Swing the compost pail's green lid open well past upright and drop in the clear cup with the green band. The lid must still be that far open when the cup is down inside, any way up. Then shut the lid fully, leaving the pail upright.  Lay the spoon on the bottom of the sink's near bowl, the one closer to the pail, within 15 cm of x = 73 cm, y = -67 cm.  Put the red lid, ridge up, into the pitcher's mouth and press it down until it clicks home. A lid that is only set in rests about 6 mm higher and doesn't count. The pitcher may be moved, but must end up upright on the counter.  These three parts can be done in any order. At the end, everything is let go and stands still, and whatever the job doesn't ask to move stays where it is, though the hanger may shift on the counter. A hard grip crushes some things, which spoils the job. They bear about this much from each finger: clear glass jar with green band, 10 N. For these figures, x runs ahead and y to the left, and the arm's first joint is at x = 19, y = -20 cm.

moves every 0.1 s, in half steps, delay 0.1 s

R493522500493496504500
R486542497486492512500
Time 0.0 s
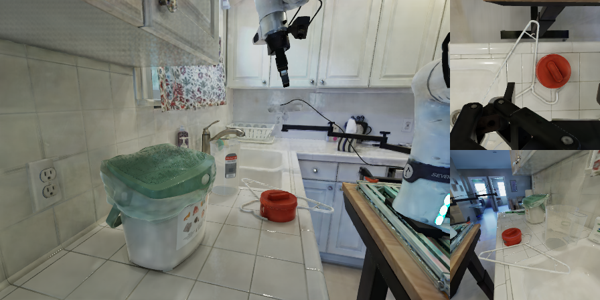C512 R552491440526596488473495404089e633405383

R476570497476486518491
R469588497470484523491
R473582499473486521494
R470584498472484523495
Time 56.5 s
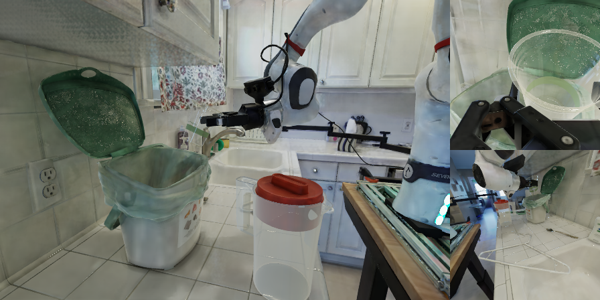C512 R481515396405508470470502595081e604410389

R401530485507500496500
R409554494510500483500
R424568498513500477500
R436570502514500474500
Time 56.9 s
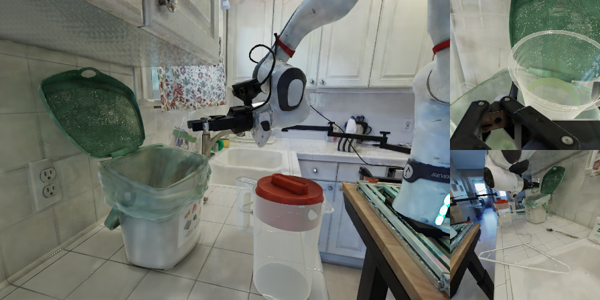C512 R473520393406515470470502595081e598412389

R445564501512500475500
R452556501509500474500
R458548502508500476500
R461540502507500478500
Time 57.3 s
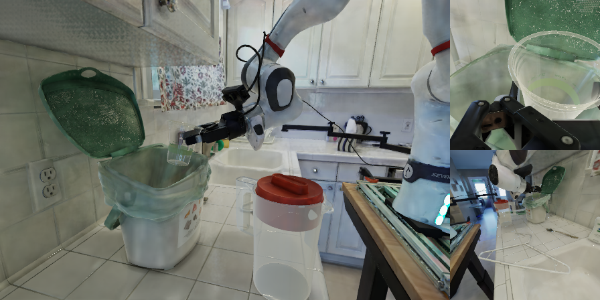C512 R470528393408527472471500596081e594414389

R462532501506498484500
R467530501506498484500
R467530501506498484500
R468530500505498482500
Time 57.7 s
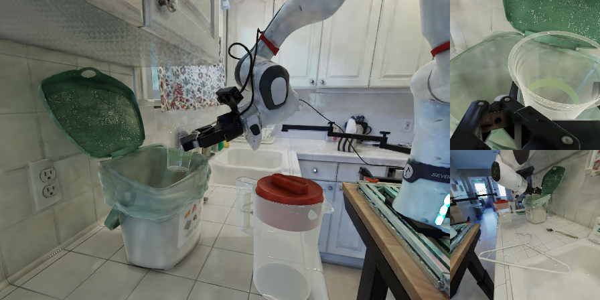C512 R469532393410535474472500596081e592415388

R468528500505496482500
R468524500504496485500
R469518501503496491500
R471514503503498493500
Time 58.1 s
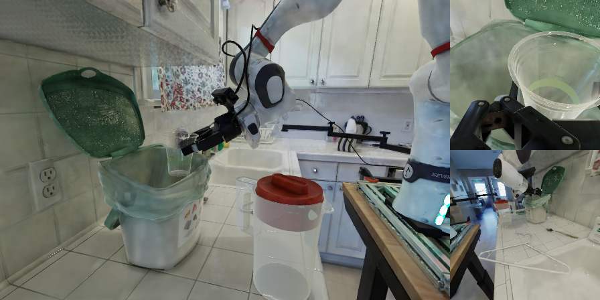C512 R468534392413541474471500596081e591416388

R472512502
R474510501
R474508501
R476506500
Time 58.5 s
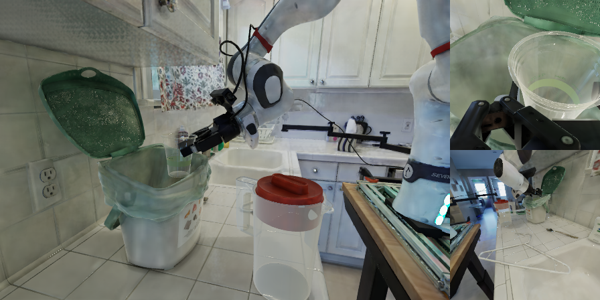C512 R467535393413542474471500596081e590416388

R481504501
R489504502
R497502502
hold
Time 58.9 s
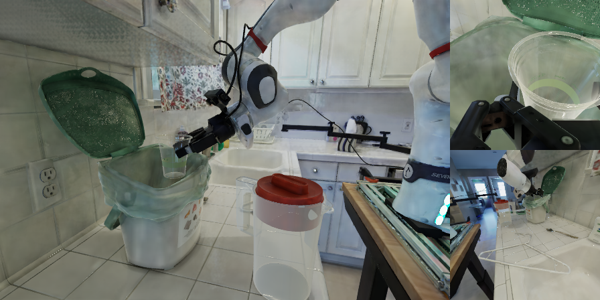C512 R464536393414543473470500596081e588418389

R504498499
R504496499
R504496499
R504496499
R504496499
R504496499
R504496499
R504496499
R504496499
R504496499
R504496499
R504496499
R503496501
hold
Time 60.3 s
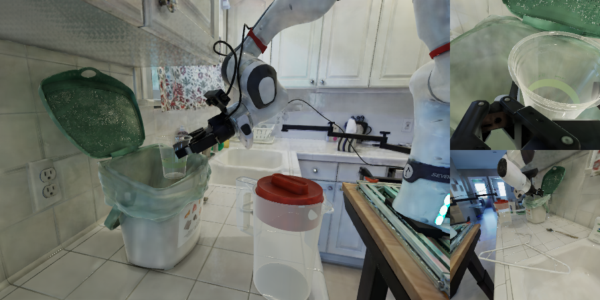C512 R464535393414543473470500596081e588418389

hold
hold
hold
hold
R509502503498500501509
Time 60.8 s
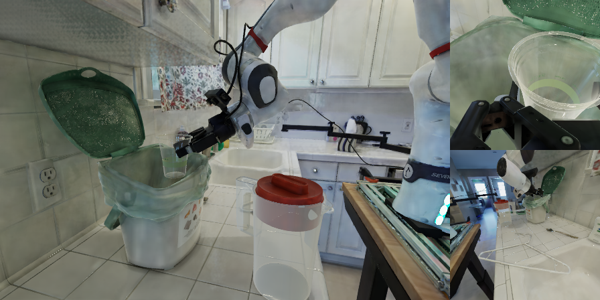C512 R465535393414543473470500596081e589417389

R519502507498500501509
R529500512498500501506
R537496516
R543492517
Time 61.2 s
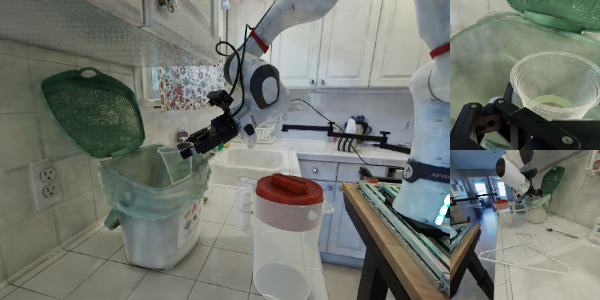C512 R468536394414544474471500596090e590417389

R546490515
R548490514
R547490512
R547490512
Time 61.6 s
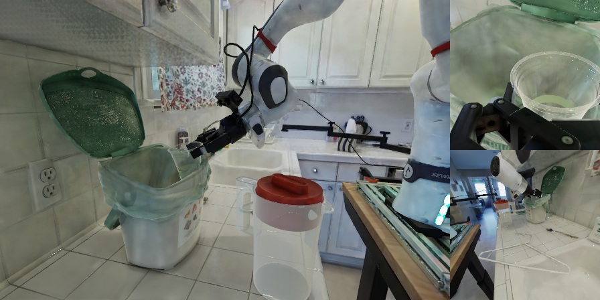C512 R474536396414544474472501596090e593415389

R547490512501496504500
R545490513501496504500
R539490512501496504500
R533490509499498506500
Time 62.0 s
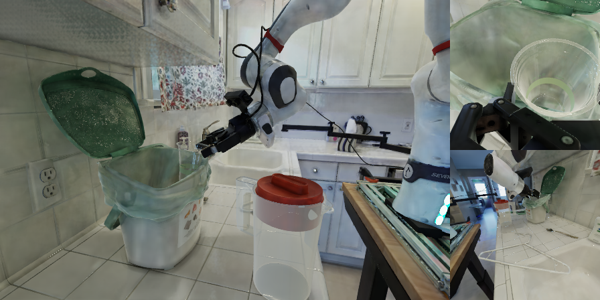C512 R481536398414545474471501596090e597413388

R521490505499498506500
R517490503499496506500
R515490504502496506500
R516492506502496506500
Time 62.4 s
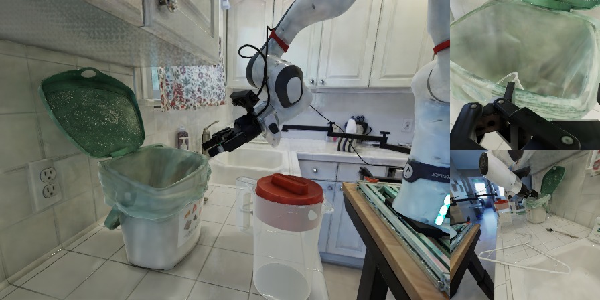C512 R484536398414545474471501596090e600412388

R517492508501498504500
R517492508502496506500
R512490507500496507500
R506490506500496507500
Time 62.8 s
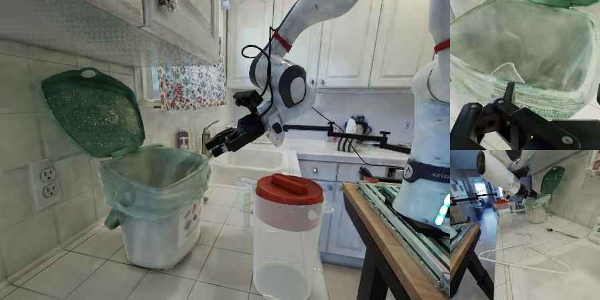C512 R487536399414545474472501596090e601411388

R502492503502498506500
R499492503501498504500
R497492502501496504500
R497492502502496506500
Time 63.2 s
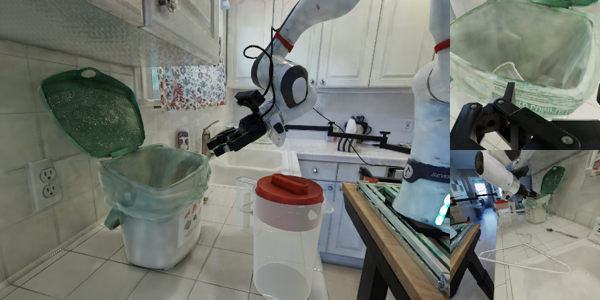C512 R487536399414544474471501596090e601411388

R497494502
R498496504
hold
hold
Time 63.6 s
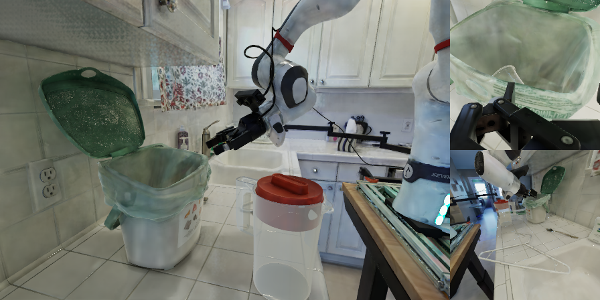C512 R487535400414543473470501596090e602411388

hold
hold
hold
R496484505498498501500
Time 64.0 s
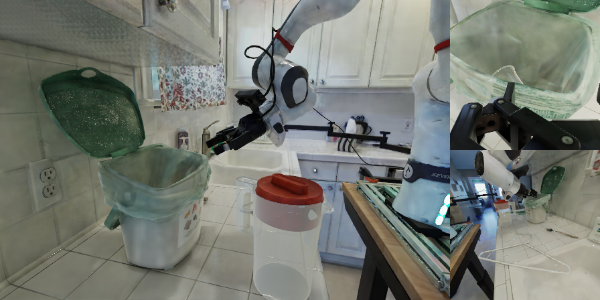C512 R487535400414542473470500595090e602411388

R491466508496494505500
R463462520489486512500
R437462528482482517500
R432476529483484514500
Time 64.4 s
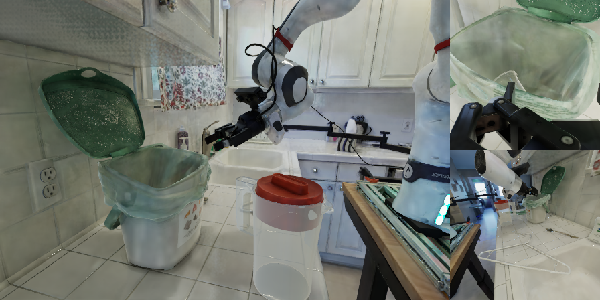C512 R485529400413536466463499593090e601411390

R419492533481482515500
R406502532480478516500
R412510528481482515500
R405510535480480516500
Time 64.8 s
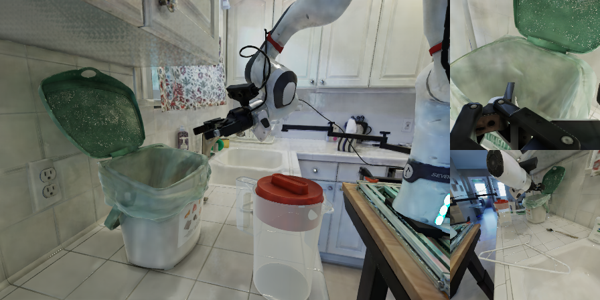C512 R476524404414524455453500588090e595415395

R401506535477478520500
R415506531480482516500
R409502537482484517500
R405498538482484517500
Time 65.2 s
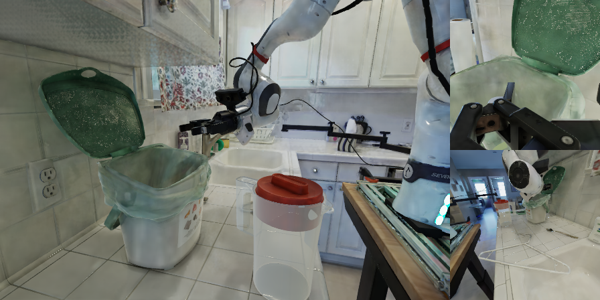C512 R466522408417510445445501584090e586423403

R403492534482482517500
R400490538484484516500
R404492536485486513500
R411494533487488509500
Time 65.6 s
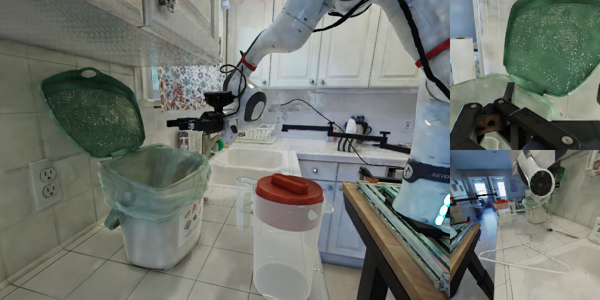C512 R455518413421498439439499579090e579431409

R421496529488490508500
R437500521491492504500
R443502516491494504500
R451504514491494501500
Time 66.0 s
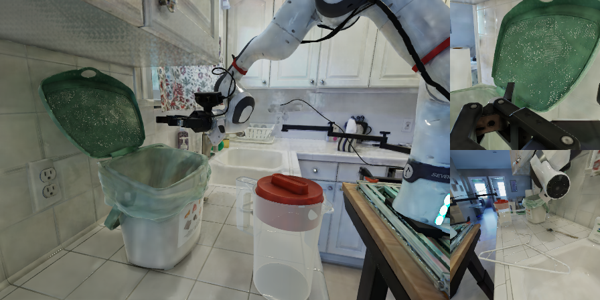C512 R448516417423493437437498577090e574438412

R455502511491494501500
R459504511492496498500
R462504511492496498500
R463504510492496498500
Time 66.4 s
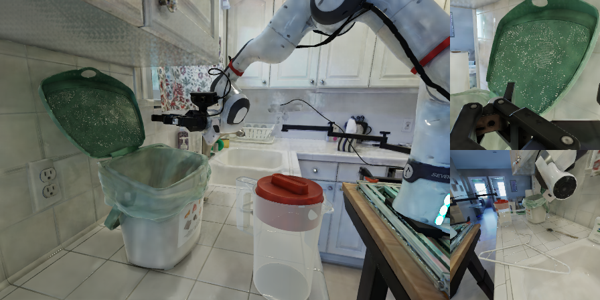C512 R444515418424491436436498577090e572441414

R465502509493496500500
R467504508493496500500
R472508505492496498500
R478510503493498497500
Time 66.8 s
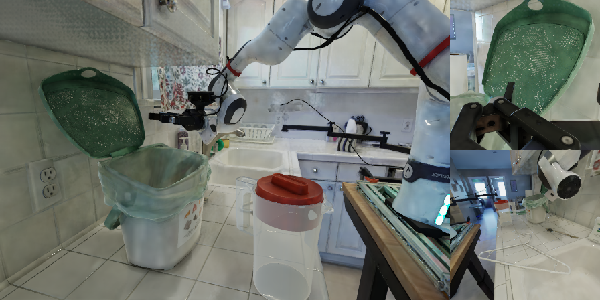C512 R442513419425489435435497576090e571443414

R479512502492498496500
R481510501493498497500
R481510501493498497500
R484510501495498496500
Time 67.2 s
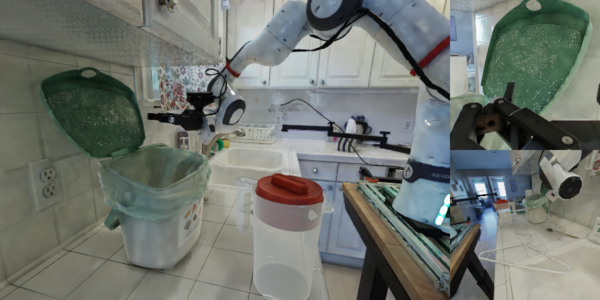C512 R441514419425488435435498576090e571444415

R488510501
R494506502
hold
hold
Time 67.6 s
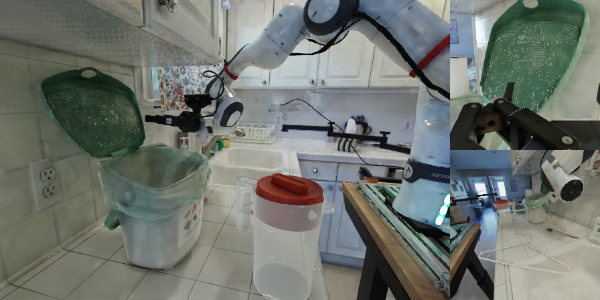C512 R439515419425488434434501575090e570447416

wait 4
R487496487
R472494476
R454492464
R442492457
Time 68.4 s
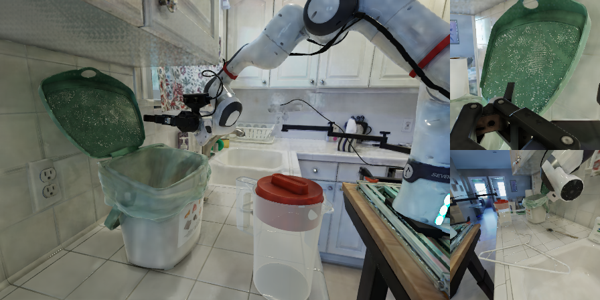C512 R438514417426488434434500575090e569447415

R437494456
R434498460
R450502476
R464506490
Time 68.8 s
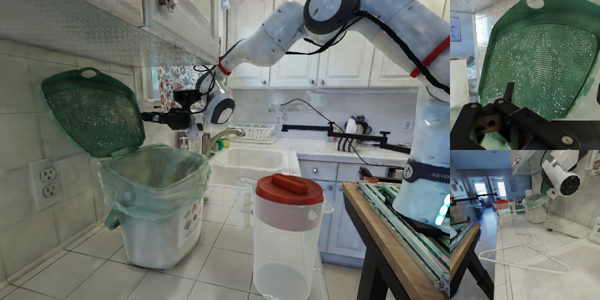C512 R431512410427490433432500574090e567448413

R476508504497506502500
R482506510497506502500
R496500505497506502488
R509496499498504501488
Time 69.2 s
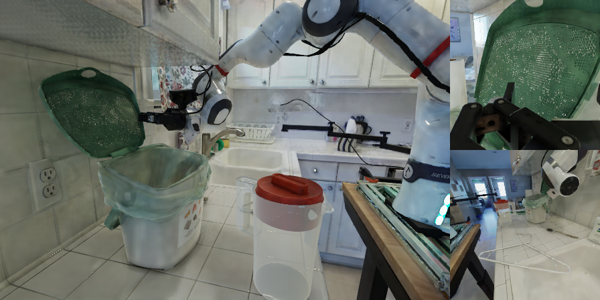C512 R429513410426488434433501574087e566449412

R528488488500502500473
R545480481500502500482
R565476475501502502474
R580472472501502502484
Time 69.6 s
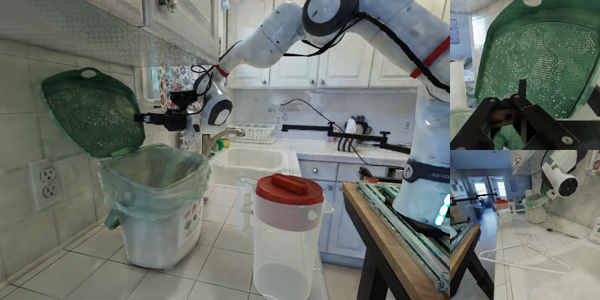C512 R430513409426489434434502575057e567447412

R595474472502502503494
R604478468
R610484467
R613486467
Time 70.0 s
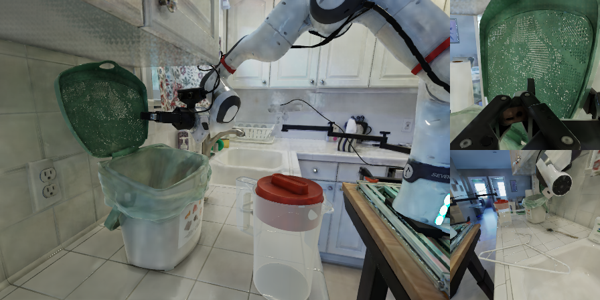C512 R439512407425490434434502575050e571440411

R590486473
R568484479502502506500
R547480483502502506500
R534480487502500506500
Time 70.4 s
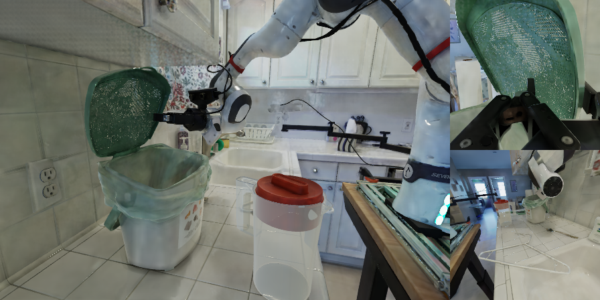C512 R447512405425490435434503575050e575436410

R537490504502500506500
R545498520502500506500
R562510531
R576516531504500502500
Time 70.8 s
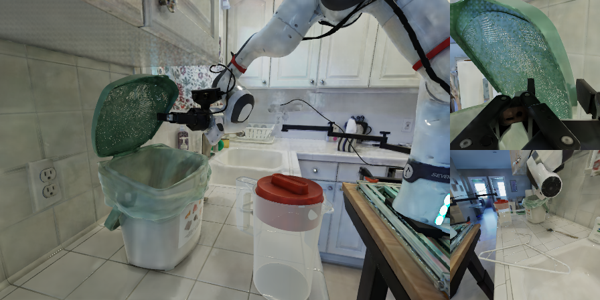C512 R450512407425489435435502576050e576435411

R589518517
R597514505506498498500
R599512493509496496500
R600510488511496495500
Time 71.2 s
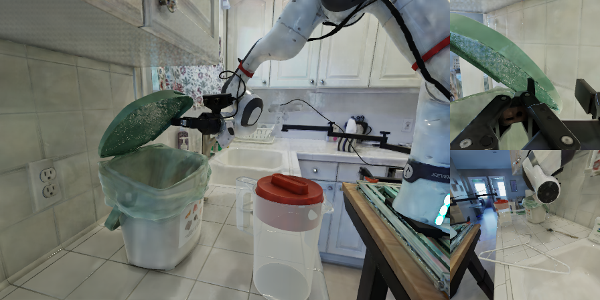C512 R460517412424491436435502576050e579433412

R595522487513496491511
R589534489514496488511
R575550493517498486519
R561564498519498485510
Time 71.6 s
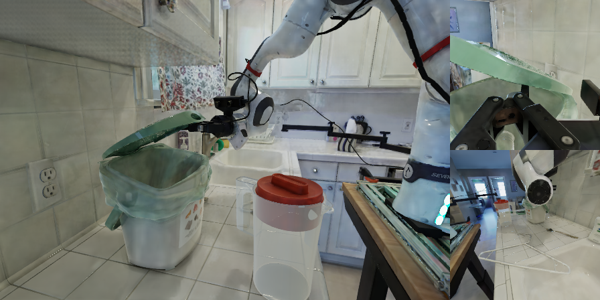C512 R470522412424498435435502576062e582430412

R543572500520498484520
R531574499519496485511
R522570497517496486511
R514570496514496488500
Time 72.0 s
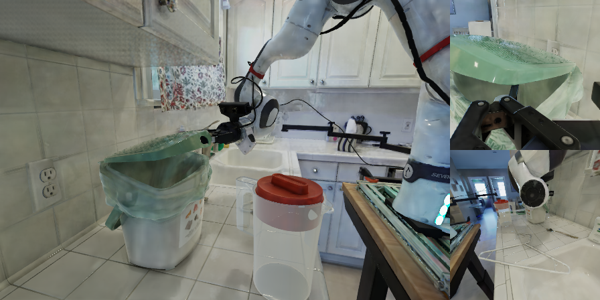C512 R475532413424508436436502577083e582430412

R511570495513496491500
R509572496512494492500
R508572497510494493507
R504570499510494493507
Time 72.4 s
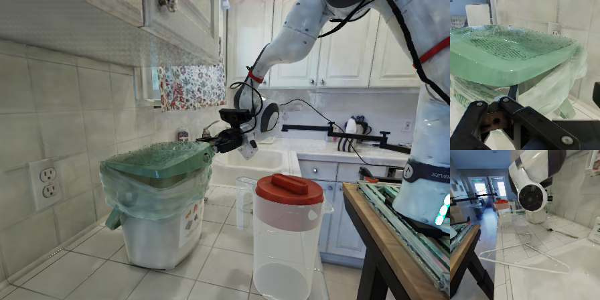C512 R476539413424512436436502577085e580432413

R516570509510494493505
R528572513510494493500
R526562509509494496500
R525542512508494497500
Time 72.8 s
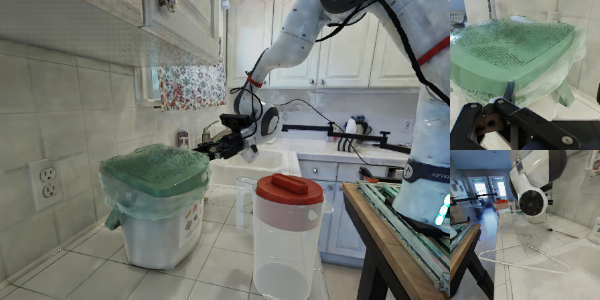C512 R478546415424516437436502577090e579434414

R523522513506494498500
R523512513506492501500
R523506513506494501500
R524504510504494502500
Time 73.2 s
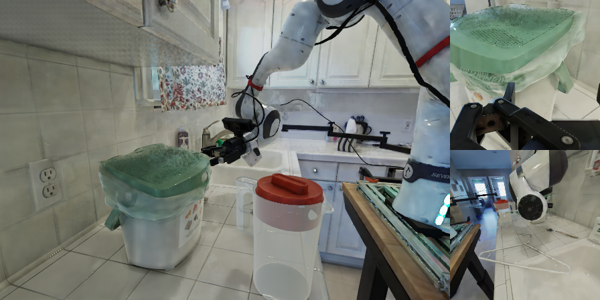C512 R480548418424518437436502577090e578435415

R526504509504494502500
R527502508501492502500
R525500505501492502500
R520500501501494502500
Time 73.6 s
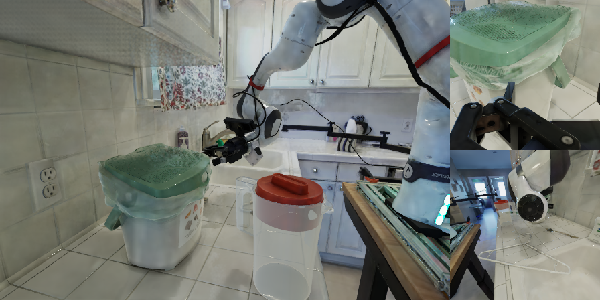C512 R482549420424518437436501577090e579435416

R515500497499494503500
R514500493499494503500
R513500491499494503500
R514500493501494502500
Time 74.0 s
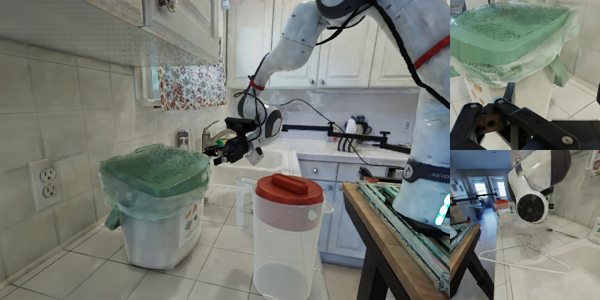C512 R482548420425518437436501577090e579435416

R513502494501494502500
R509502496
R506502498
hold
